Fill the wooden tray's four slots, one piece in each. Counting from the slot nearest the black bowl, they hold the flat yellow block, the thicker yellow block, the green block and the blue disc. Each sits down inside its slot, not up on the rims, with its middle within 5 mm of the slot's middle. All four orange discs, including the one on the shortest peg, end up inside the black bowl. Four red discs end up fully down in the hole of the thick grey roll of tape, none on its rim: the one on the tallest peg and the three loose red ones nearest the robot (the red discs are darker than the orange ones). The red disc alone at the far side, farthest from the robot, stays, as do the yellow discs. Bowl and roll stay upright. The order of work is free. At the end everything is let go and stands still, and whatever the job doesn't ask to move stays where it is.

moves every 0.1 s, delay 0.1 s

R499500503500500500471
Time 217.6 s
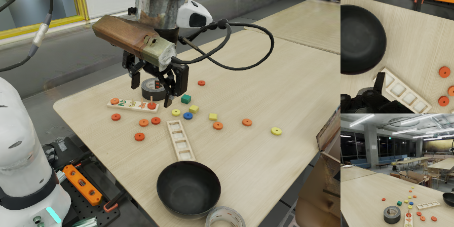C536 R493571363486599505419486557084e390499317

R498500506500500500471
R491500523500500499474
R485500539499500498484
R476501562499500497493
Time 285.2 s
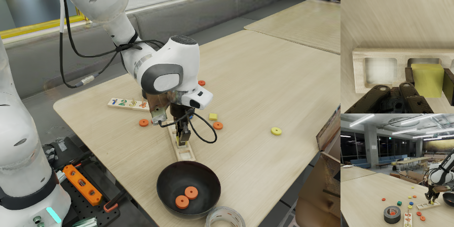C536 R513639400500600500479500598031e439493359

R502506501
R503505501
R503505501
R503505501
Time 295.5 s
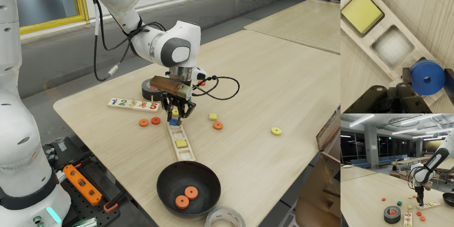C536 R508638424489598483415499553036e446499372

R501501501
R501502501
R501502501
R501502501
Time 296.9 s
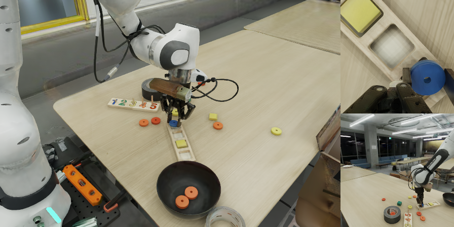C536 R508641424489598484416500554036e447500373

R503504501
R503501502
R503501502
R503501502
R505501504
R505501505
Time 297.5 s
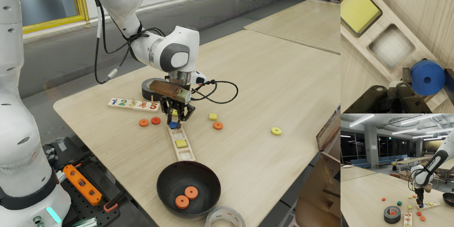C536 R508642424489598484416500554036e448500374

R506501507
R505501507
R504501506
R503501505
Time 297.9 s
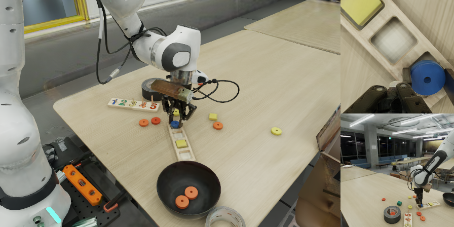C536 R510642426490598484416500554036e448501374

R501500504
R500500503
R499500502499500501518
R499500501499500501518
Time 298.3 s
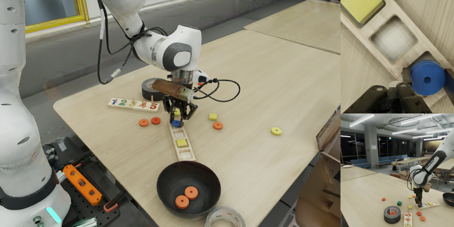C536 R511642426490598484416500554036e449501375

R499500501499500501518
R499500501499500501512
hold
R498500499
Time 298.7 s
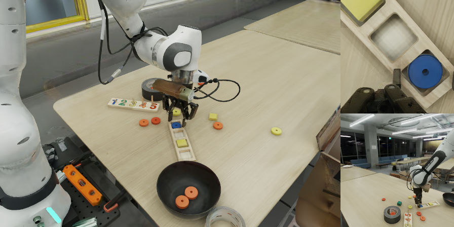C536 R511642427490598484416500554055e449502375

R498499499
R498499499
hold
hold
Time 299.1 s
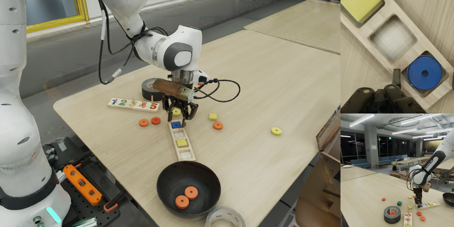C536 R510642427489598483416500554055e449502375

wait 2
R496492501501501499500
R493484503502502499500
R476476509505506496500
R460469514509510494500
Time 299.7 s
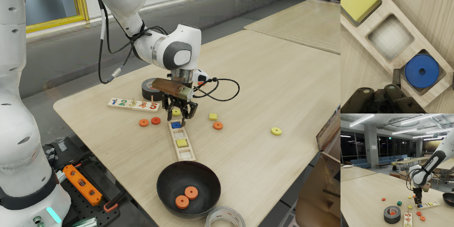C536 R510640428490598484417501555055e447500374

R445476517512513492500
R438486517515514490500
R449496509512512491500
R462502502510509493500
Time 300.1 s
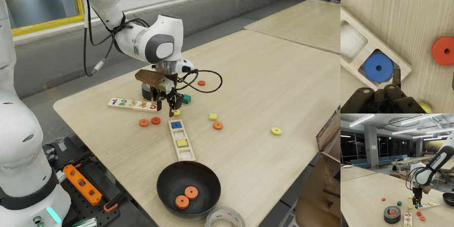C536 R495636435497600494424502565055e439496370

R480502497507506496500
R492501496505503497500
R497499496504502498500
R499498498504501498500
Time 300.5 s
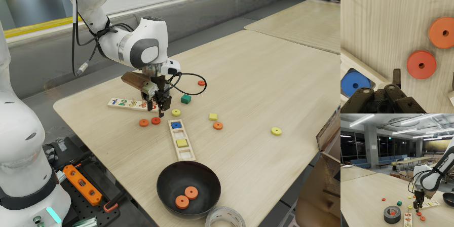C536 R490637435499600497426501568055e435494368

R499498498504501499500
R499498497503501499500
R498498497503501499500
R499498497
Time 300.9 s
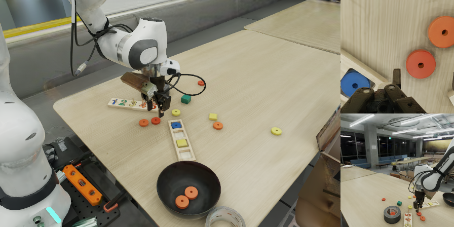C536 R490636435500600499427501568055e435494367

R500499498
hold
hold
hold
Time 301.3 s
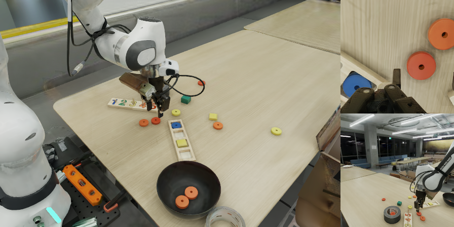C536 R490636434501600500428500569055e434493366

hold
hold
hold
hold
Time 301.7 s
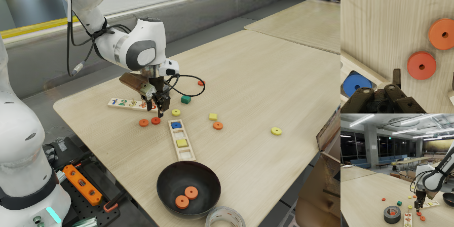C536 R490636434500600500427500569055e434493366

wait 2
R502505503
R503510504
R503517504
R503524504
R502525503
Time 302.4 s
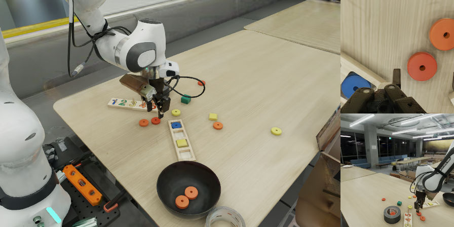C536 R490639435501600500427500568055e436494368

R502524502
R502517502
R502511501
R502506502
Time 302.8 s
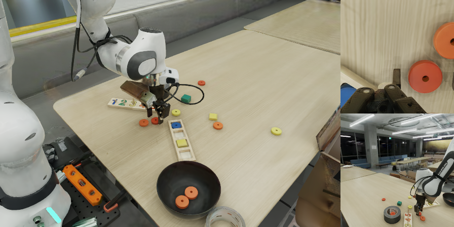C536 R490645434500600500427500569055e438496371

R502503502
R502502502
R502502502
R502502502
R502502502
R502502502499500500460
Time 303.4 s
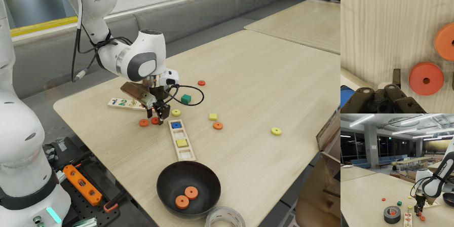C536 R490645434500600500427500569053e439496372

R502502502499500500460
R502501502499500500460
R501500501499500500460
R500500499499500500464
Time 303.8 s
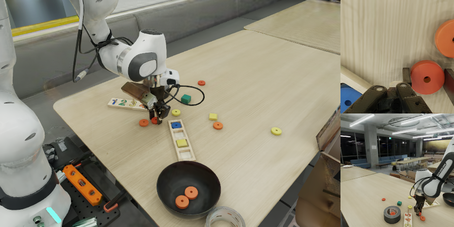C536 R491645435500600500427500569036e439496372

R499500499499500500464
R499500498499500500464
R499500498
R499500498
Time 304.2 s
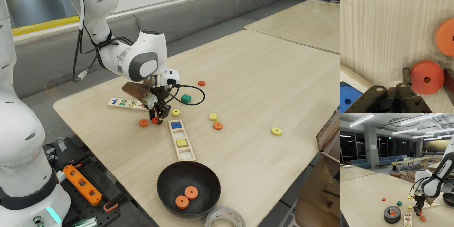C536 R491645435500600500427500568036e440497372

R499500498
R499500498
R498492498
R498485498
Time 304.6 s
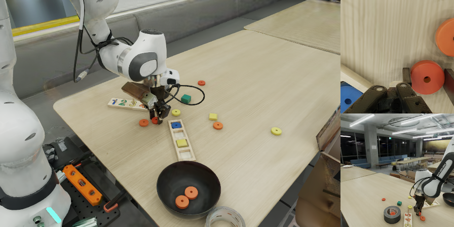C536 R491645435500600500427500568036e439496372

R498465507
R498446516
R497430538
R494422556
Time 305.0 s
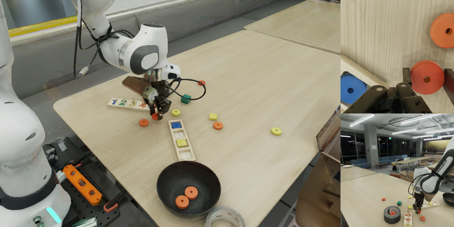C536 R491636439500600498427501569036e436495370

R492431573
R492444583
R493475587
R496502590
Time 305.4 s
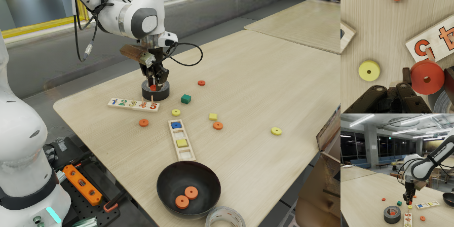C536 R488616461501600500427501569036e434495372

R499530582
R502548574
R504548553
R505540538
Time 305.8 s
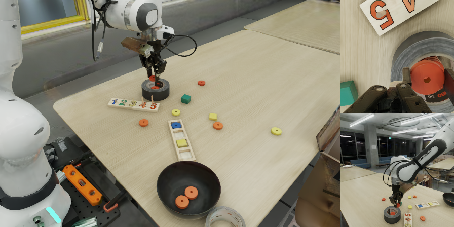C536 R487628481500600498427501569036e440503386

R505522525
R505506517
R503496513503500499490
R502493510503500499490
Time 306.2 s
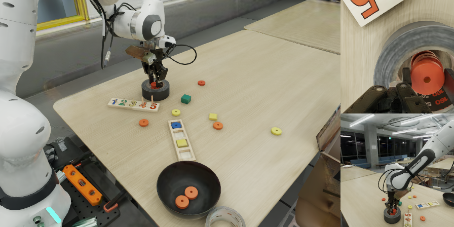C536 R488633485499600497427501569036e444508392

R501493508503500499490
R500495507
R499496506
R499497504
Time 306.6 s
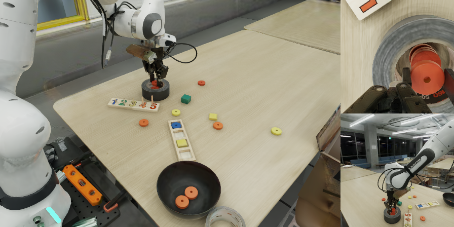C536 R488632486500600499427501569036e444508392

R499498502
hold
hold
hold
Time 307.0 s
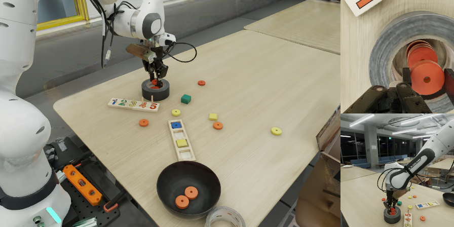C536 R488631487500600500427501569036e444508392

R499499498
R499499498
R499499498
R499500498
R499500498
R499500498
R499501498
R499503499
R500506501
R501509502
R502513503
R501515503
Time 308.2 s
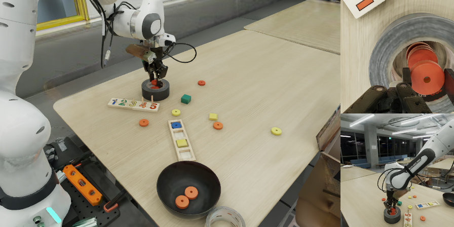C536 R488632486500600499427500569036e444508392

R501516502
R501514502
R501511502
R502508503
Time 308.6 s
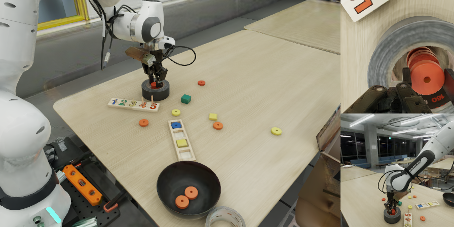C536 R487635486500600499427500569036e444509392

R502506503
R502506504500500500514
R502506504500500500505
R502505504500500500505
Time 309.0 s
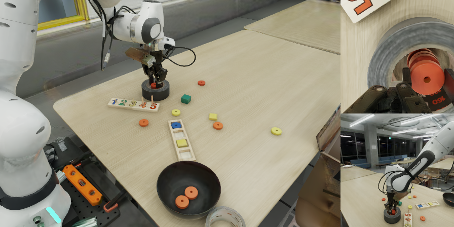C536 R487635486500600499427500569042e444509392

R502504504
R502502504
R502500504
R502499503
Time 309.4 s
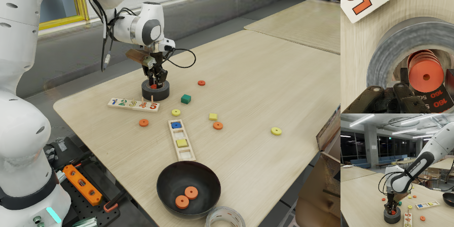C536 R487636486500600500428500569041e444510393

R501499502
hold
hold
hold
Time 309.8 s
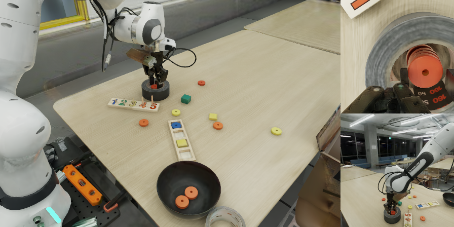C536 R488636487500600500427500569041e444510393

R498493496
R497486494
R500477495500499500511
R503469495499499500511
R517472488499496500508
R529479480499493501500
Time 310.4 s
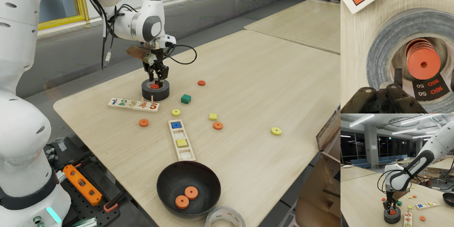C536 R489631488501600501427500569052e445509392

R549488469499489501500
R563494461499486502500
R569496458499485502500
R569497461499484502500
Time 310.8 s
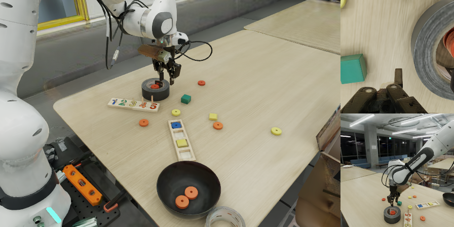C536 R507629479502600500421501561052e448508389

R552503471499487502500
R536510481499489502500
R517514491499492502500
R506516498500494502500
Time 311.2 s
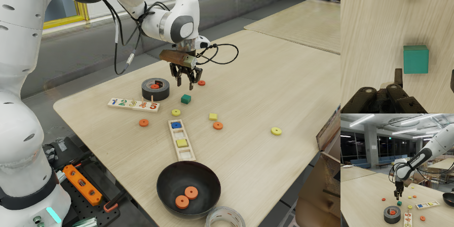C536 R522630470502600500415502553052e453510387

R501511501500496502500
R500505501501497502500
hold
R501498501
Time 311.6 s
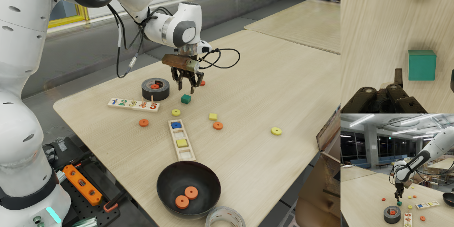C536 R522633470501600499414501551052e455512388

R501498501
hold
hold
hold
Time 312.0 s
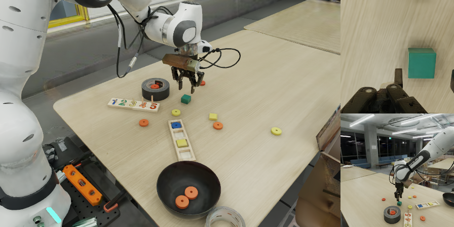C536 R522633471500600500413500550052e455512388

hold
hold
hold
hold
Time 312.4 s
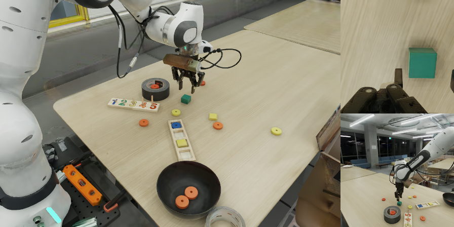C536 R522633470500600500413500549052e455512388

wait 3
R501505501
R502510502
R503518503
R503525503
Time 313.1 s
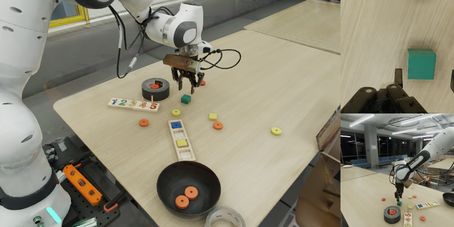C536 R522634470499600500413499549052e456513388

R503526503500499499500
R503525503
R504517502
R504510502
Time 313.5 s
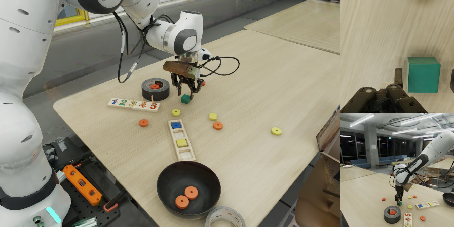C536 R521642470498600499413499549052e458515390

R504505502
R505502502
R505501502
R504501502
R504501502
R504502502
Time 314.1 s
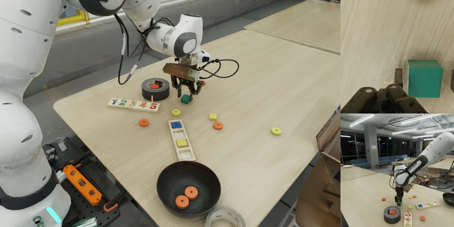C536 R521642471498600500413499549052e458516390

R504502501500499498460
R503502500500499498460
R502501499500499498460
R502500499499500499461
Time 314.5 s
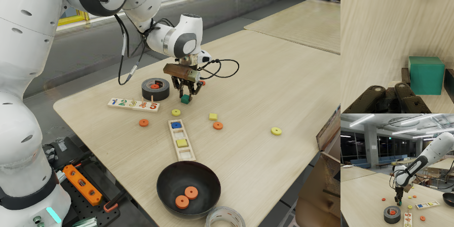C536 R522643471499600501413499549033e458516391

R500500498499500499467
R500500498499500499467
R499500498499500500467
hold
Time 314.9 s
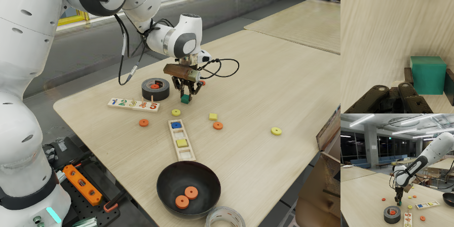C536 R522643471500600500412500548033e458516391

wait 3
R499493495
R498486492500499500490
R495471477500493500490
R490457462500488500490
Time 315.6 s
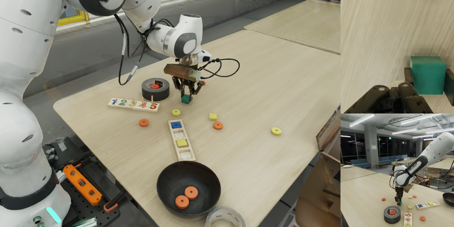C536 R523641469501600500411501546033e457513388

R485454439500480501490
R480455421499475501490
R475467408499471502490
R471479404500469502490
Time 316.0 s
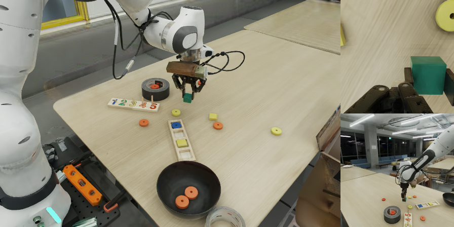C536 R523632453501600499404502527033e452505379

R469488405501469502490
R469493409502469501490
R471504423503472500490
R475513436504476500490
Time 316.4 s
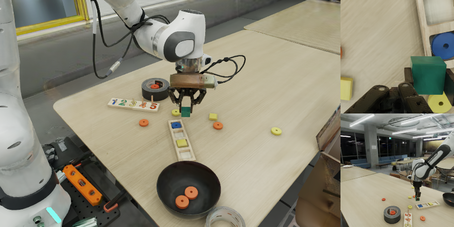C536 R518631425500600497400500497033e445497367

R480518458504483500490
R486519475504489500490
R491512490504494500490
R495504499503497499490
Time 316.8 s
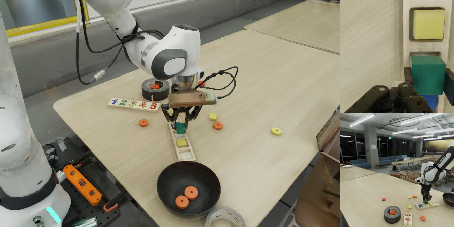C536 R513637413500600497402499483033e442495363

R498500503503498499490
R499498503503499499490
R499498503503499500490
R499498503
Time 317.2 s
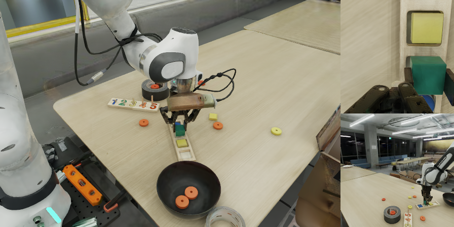C536 R513638413500600498402500482033e442495363

R499498503
R499498502
R499498501
R499498500
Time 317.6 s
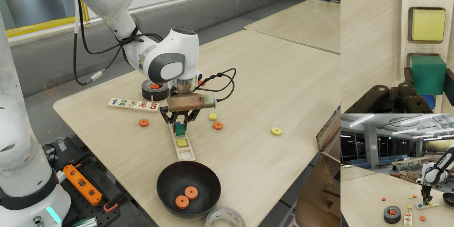C536 R513638414500600500402500481033e442495363

R499498499
R499498499
hold
hold
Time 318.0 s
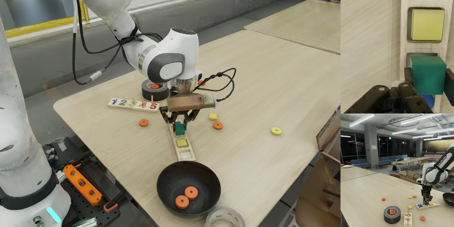C536 R513637414500600500402500481033e441494362

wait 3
R501503501
R501506502
R501506502
R501506502
R502506503
R502506503
R502505503
R502504502
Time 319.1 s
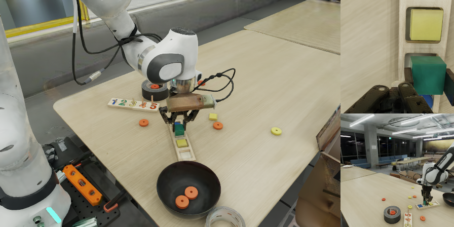C536 R512638414500600500402500481033e442495362

R502502502
R502501502
R503502502
R503504502
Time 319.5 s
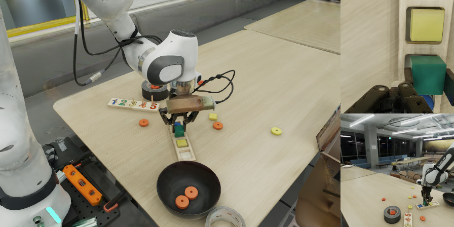C536 R512639414500600500402500481033e443495363

R502507501
R501509501
R501507500499500500514
R501504500499500500510
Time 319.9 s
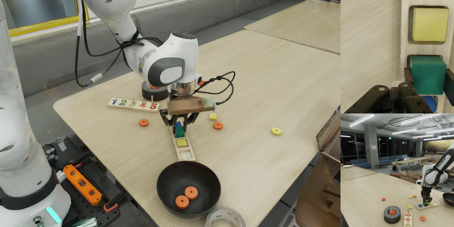C536 R513641414500600500402500481033e444496364

R501501500500500499510
hold
hold
hold
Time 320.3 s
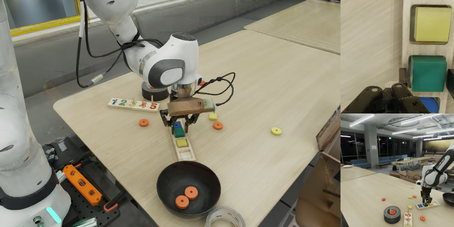C536 R513641414500600501402500481043e444496364

hold
hold
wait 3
R499493499499500500512
R499486499499500500512
